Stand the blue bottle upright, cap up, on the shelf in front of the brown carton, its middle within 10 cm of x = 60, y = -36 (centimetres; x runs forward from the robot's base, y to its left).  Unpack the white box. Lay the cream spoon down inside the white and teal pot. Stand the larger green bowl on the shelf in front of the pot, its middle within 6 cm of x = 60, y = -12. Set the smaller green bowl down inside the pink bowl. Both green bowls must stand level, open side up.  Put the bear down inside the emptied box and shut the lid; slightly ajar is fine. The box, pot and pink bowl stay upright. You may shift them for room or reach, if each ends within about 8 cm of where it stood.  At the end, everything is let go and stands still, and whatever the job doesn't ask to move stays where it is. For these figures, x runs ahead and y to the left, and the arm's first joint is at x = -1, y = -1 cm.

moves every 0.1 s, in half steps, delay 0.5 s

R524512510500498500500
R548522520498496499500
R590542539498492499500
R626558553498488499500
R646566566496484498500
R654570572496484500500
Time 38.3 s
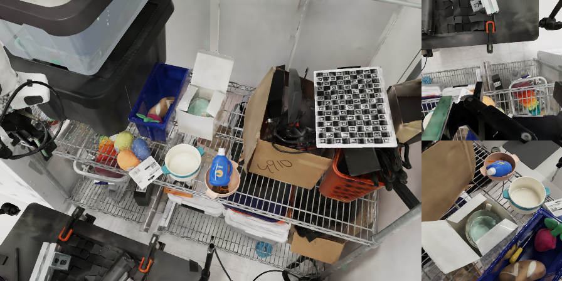C557 R397667349491599492409495540088e394568240

R651572578494482499500
R650572579494482499500
R652570580495482497500
R652570580496482498500
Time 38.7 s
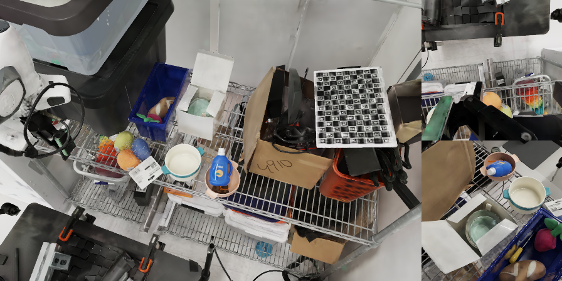C557 R411674353492599491407496537088e398568247

R654570581496482498500
R655570579496482498500
R657570580496482498500
R657572580496482498500
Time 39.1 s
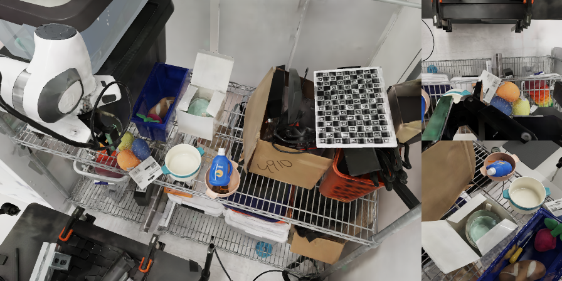C557 R430683361493599489405497532088e405569262

R657572580495482497500
R658574581495482497500
R657574580494482499500
R656572578494482499500
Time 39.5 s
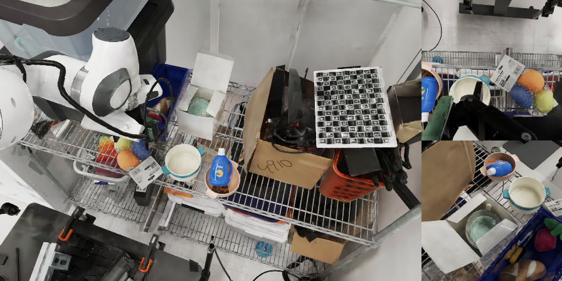C557 R453694372494599487403498524088e416576280

R651568573494482499500
R648566571494484499500
R625554559494486499500
R602544550494488499500
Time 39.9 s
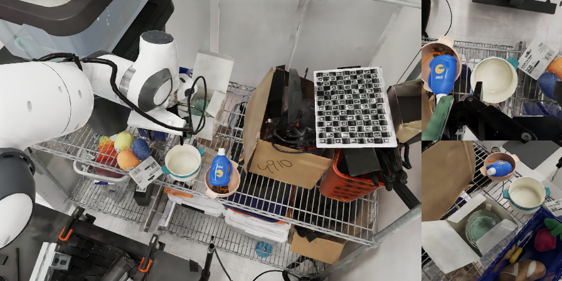C557 R475705382497599486402499518088e427588294

R568528535494490499500
R540512523496492500500
R522500514496494500500
R515494506496496498500
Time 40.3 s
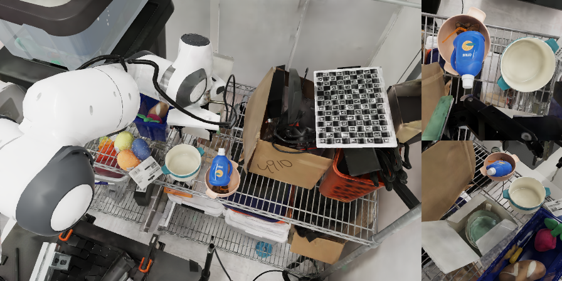C557 R495715390498599485401499511088e437603304

R513492502
R510494498
R508498497
R505500498
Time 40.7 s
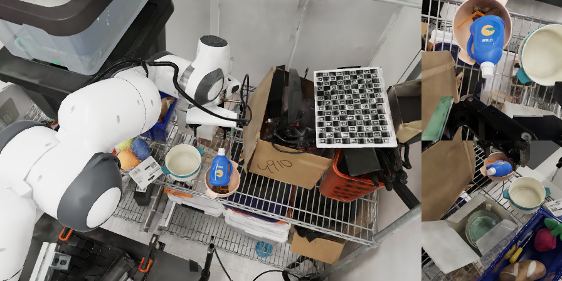C557 R502719394498599484400499509088e441614309

hold
hold
hold
hold
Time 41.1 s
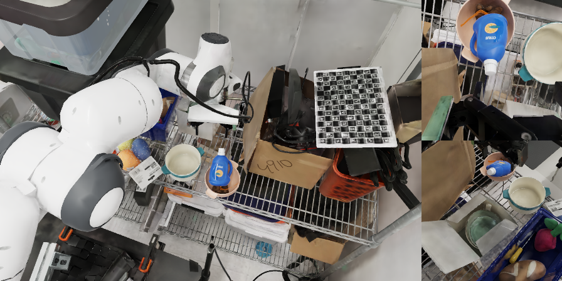C557 R503718395499599483400500508088e442615310

hold
hold
R513524496500500500482
R528548494500500500482
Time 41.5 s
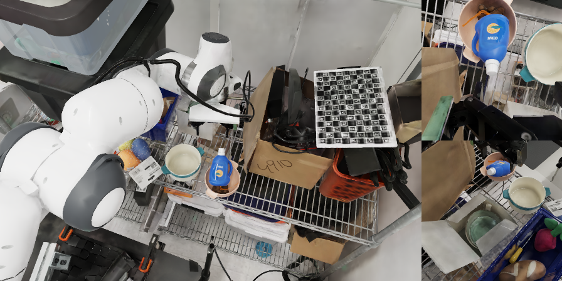C557 R503718395499598482400500507088e442616310

R542580492500500500463
R553604493502500501473
R544602498504500500473
R533592501504500500482
R519564507505500498489
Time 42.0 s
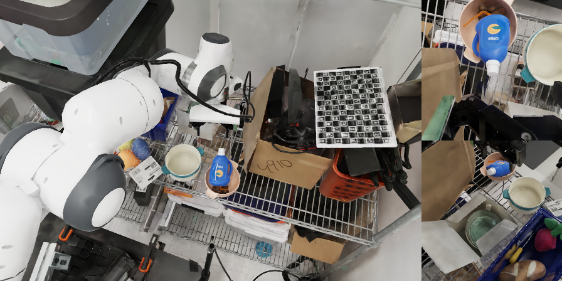C557 R504719394499598482400500507081e442617310

R511540513
R506518514
R506506514
R505500512
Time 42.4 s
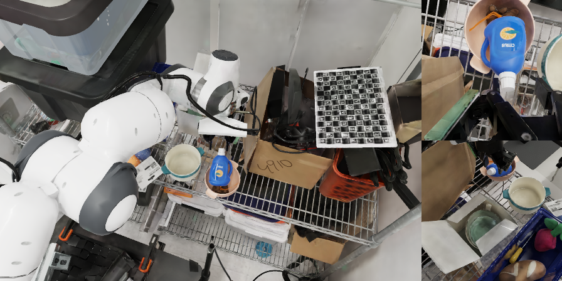C557 R510734391498598480400499507041e446626311

R505502512
R504504509
R503504508
R501504507
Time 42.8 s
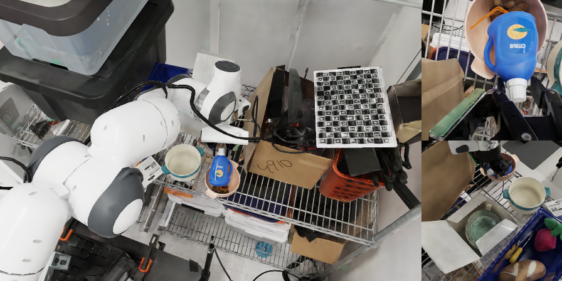C557 R511739391498598480400499507038e447630312

R500504504
hold
hold
hold
